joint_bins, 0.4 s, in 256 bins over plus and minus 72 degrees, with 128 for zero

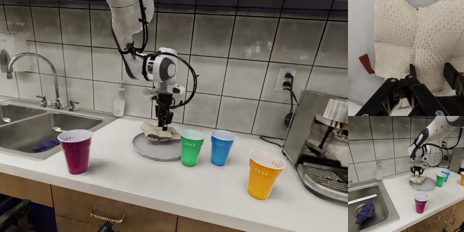R joints -5 47 -3 -85 3 134 38, 717 -91 187, 2 0 -100, 76 66 2, 44. Camera -15 -265 476, 94 16 -29, 20 -98 9

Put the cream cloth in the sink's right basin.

128 118 128 127 127 118 128 13
